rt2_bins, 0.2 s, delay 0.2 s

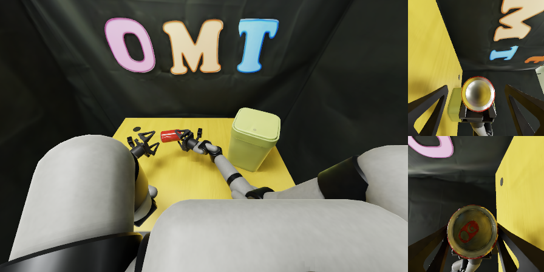R 563 202 182, 57 82 1, 1 0 -100, 64. L 543 320 179, 82 -57 0, 0 -1 100, 88. Base. Camera 64 58 692, 70 0 -72, 0 -100 1

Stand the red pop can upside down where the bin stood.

0 128 128 128 128 128 128 91 133 115 134 128 126 128 4 128 128 128
